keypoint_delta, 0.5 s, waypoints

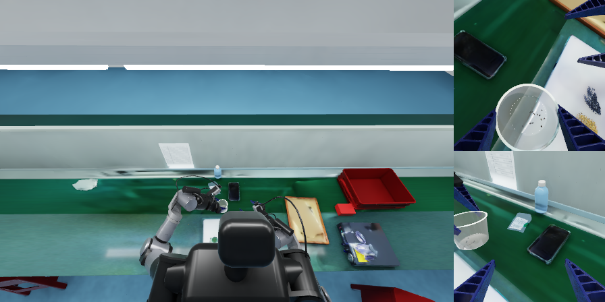R 125 1055 454, -59 31 75, 79 1 61, 85. L -21 1058 463, 68 69 25, 53 -23 -81, 71. Camera 1230, 1 76 64, 100 -1 0

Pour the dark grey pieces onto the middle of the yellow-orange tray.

R476518479492490486472489494 L571498520499497489514498487
